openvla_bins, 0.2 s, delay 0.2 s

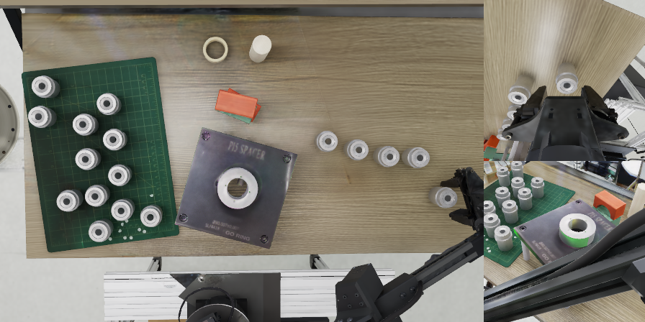R 338 58 817, -26 2 97, 30 95 6, 44. Camera 866, 5 5 -100

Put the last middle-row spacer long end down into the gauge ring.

128 128 133 128 128 128 197
